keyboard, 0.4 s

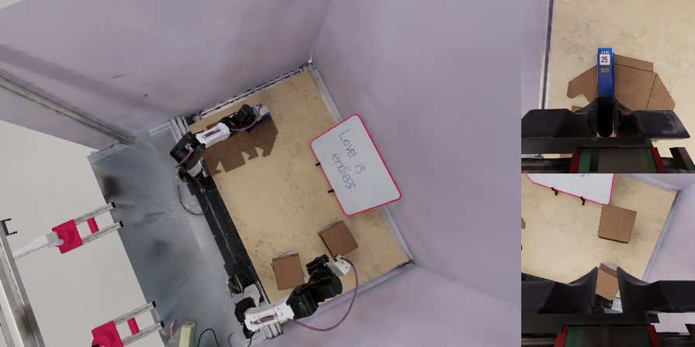R 239 1157 -244, 47 77 43, 67 0 -74, 39. L -34 1443 393, 53 76 37, 58 -1 -81, 26. Camera 1490, 0 100 9, 100 0 0

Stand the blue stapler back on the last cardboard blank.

L> a38 f2 s33 e1 x13
